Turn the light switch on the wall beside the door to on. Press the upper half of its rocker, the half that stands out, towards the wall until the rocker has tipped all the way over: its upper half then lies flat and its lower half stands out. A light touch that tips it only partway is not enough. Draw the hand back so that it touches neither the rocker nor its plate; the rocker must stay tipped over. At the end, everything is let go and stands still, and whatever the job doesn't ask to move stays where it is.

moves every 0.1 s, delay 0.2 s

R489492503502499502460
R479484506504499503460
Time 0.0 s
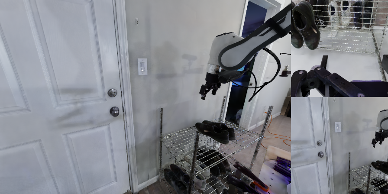C516 R599549407509595530410520463088e639445287

R462471509506498505460
R449460511508498507460
R441453513509498509460
R438451513510498509460
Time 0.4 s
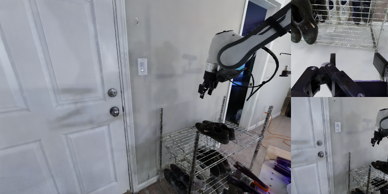C516 R593546410506594534410520462060e639445287

R439451514510499510460
R439452514509499510466
R439453515509499510476
R439454516509498509486
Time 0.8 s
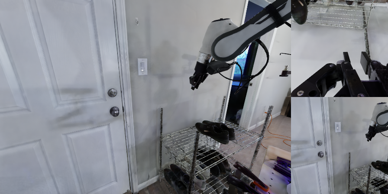C516 R578534413498590543410516461024e639445287

R438455517509498509500
R437456518508498509500
R437456519508498509500
R437456520509498509500
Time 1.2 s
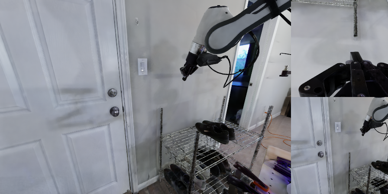C516 R559517417487583553409511459000e637445289

R437455521509498508500
R437455521509498508500
R437455522509499508500
R438455523510499508500
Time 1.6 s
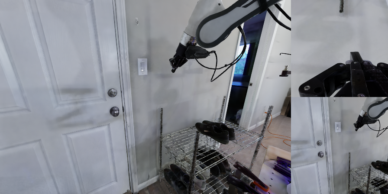C516 R541504420477576561410507457000e633444293

R438455524510499508500
R438455525510499509500
R444458525509499508500
R449462524508499508500
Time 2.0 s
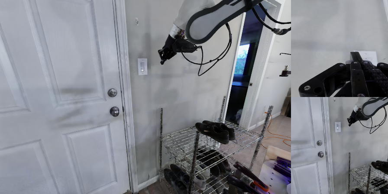C516 R525492423470568566411504455000e628443299

R460470521506499506500
R468476518505500505500
R480485514503500503500
R488491511
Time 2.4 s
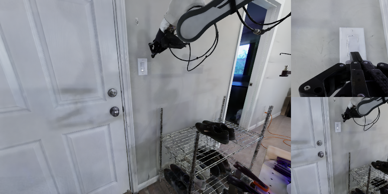C516 R509480428463559572411501454000e623444307

R494495508
R497496507
R498496506
R498497505
